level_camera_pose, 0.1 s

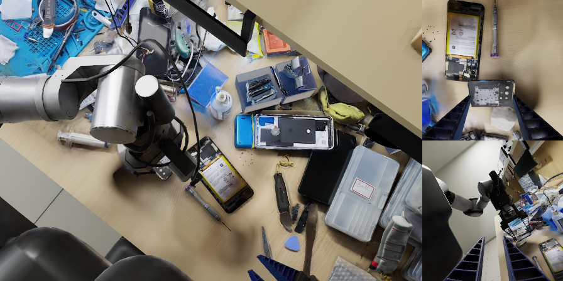R 76 751 -66, -67 -23 70, 51 55 66, 31. L -91 910 130, 18 96 -22, -69 -4 -72, 67. Camera 987, 0 98 18, 100 0 0
R519688233433477570551555566031 L477728283518596478431496428067

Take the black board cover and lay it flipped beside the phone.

R519688233433477570551555566032 L477730285515597483429499430061
